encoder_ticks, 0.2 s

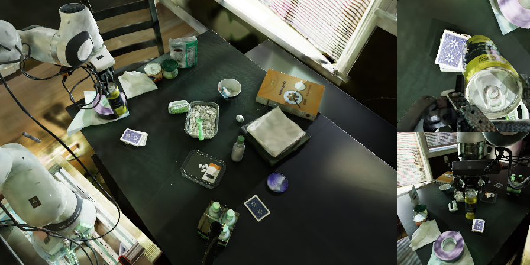R joints -5 -13 33 -143 6 132 77, 398 205 276, 2 -4 -100, 79 61 -1, 57. Camera 82 -510 1086, 40 34 -85, 64 -76 0
1997,1903,2419,416,2116,3555,2926,57

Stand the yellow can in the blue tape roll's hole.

1996,2004,2465,500,2052,3557,3030,35
